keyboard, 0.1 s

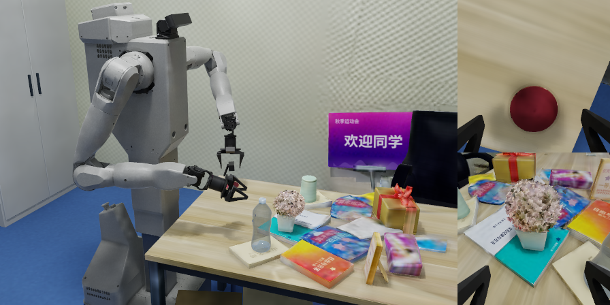R 63 764 1622, 94 33 0, 0 0 -100, 89. L 9 825 2063, 1 96 -27, -100 1 0, 89. Camera 948, 0 34 94, 100 0 0

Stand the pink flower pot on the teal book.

-
